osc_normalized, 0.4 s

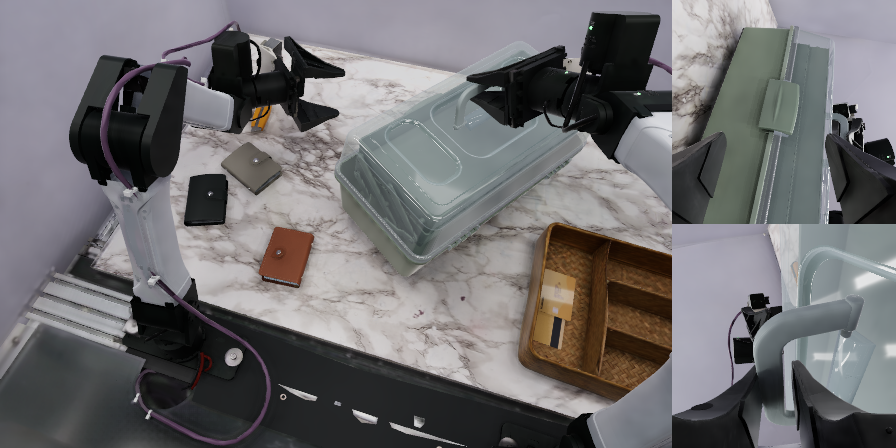R 441 -46 262, 62 64 -45, -29 -34 -89, 21. L 476 203 155, 67 -72 -19, 17 -10 98, 79. Camera -119 0 714, 49 16 -85, 30 -95 -1

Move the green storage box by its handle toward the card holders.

[-0.027, 0.026, -0.197, 0.006, -0.014, 0.030, 0.79, 0.000, 0.000, 0.000, 0.000, 0.000, 0.000, -0.95]
